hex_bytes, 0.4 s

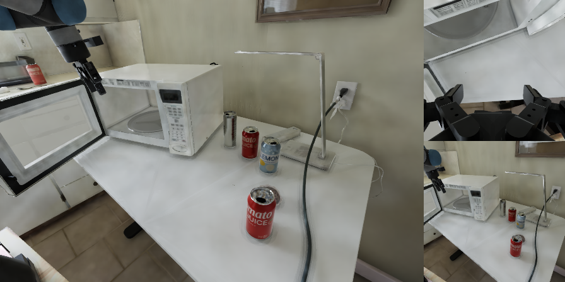R -409 164 668, 16 98 9, 73 -5 -69, 85. Camera 455, -2 50 87, 100 5 0

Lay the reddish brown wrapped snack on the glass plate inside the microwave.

A55C58A5D6D7925C0D002
